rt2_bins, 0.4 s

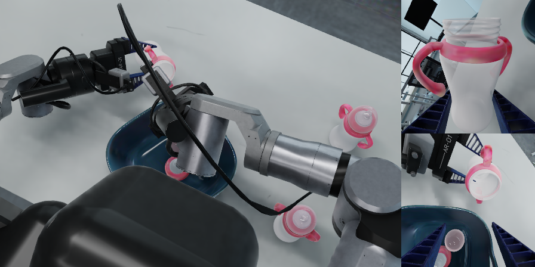R 388 150 151, 37 50 -79, 89 -43 14, 79. L 481 250 107, 70 -65 -30, -60 -32 -73, 60. Camera 90 -62 1037, 28 14 -95, 44 -90 0

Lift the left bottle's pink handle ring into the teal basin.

0 152 148 147 147 101 134 59 128 128 128 128 128 128 207
